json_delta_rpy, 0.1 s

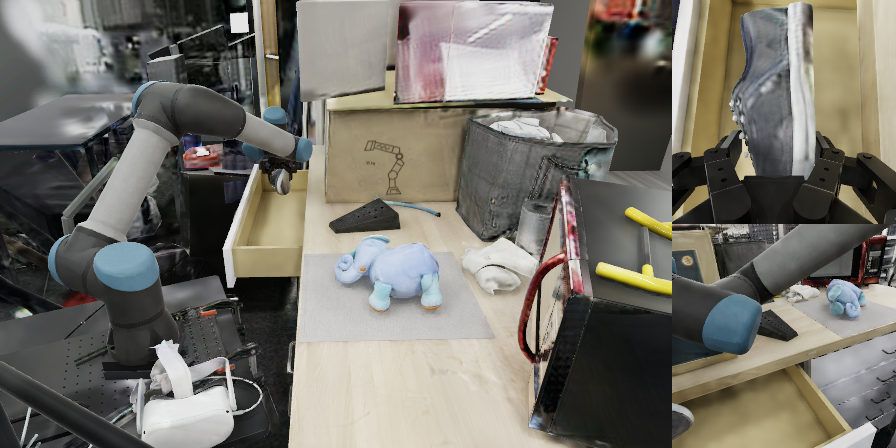R 815 -248 20, 40 2 -91, 3 -100 0, 60. Camera -839 -412 657, 89 -2 -45, -3 -100 0

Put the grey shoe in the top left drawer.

{"arm": {"position": {"x": 23.5, "y": 1.8, "z": -9.3}, "rotation": {"roll": 0.0, "pitch": 0.3, "yaw": -0.7}, "grip": 0.24}}
